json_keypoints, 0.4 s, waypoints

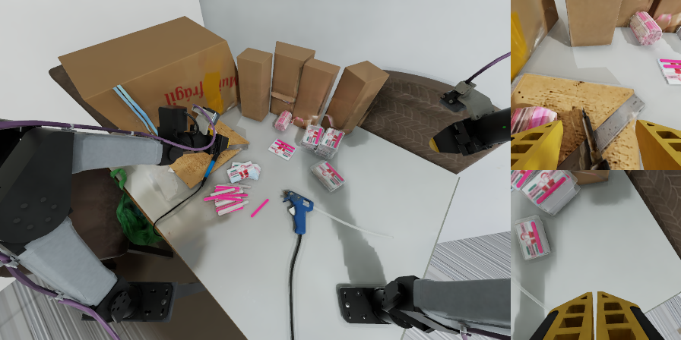R 331 -424 219, 36 14 -92, 34 -94 -1, 0. L 482 133 69, 64 -55 -54, -58 -80 11, 62. Camera 61 -2 547, 51 1 -86, 1 -100 0
{"right": {"points": [287.4, -440.7, 329.7, 327.7, -414.5, 219.3, 334.5, -433.3, 219.1]}, "left": {"points": [405.0, 198.7, 133.0, 458.4, 100.2, 73.4, 506.4, 166.2, 64.1]}}

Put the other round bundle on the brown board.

{"right": {"points": [286.7, -440.9, 329.6, 327.2, -414.2, 219.4, 334.0, -433.0, 219.2]}, "left": {"points": [422.4, 138.2, 141.9, 482.4, 40.5, 87.6, 529.6, 108.0, 81.1]}}
